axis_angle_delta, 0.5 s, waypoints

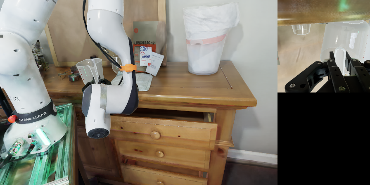R 237 173 71, 12 97 20, -99 14 -8, 22. Camera 220 -605 356, 24 86 -46, 94 -32 -11

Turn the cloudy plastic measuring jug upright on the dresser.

position: 0.0 0.0 -1.7; rotation: 0.65 -0.76 0.02 1.3; gripper: 0.0
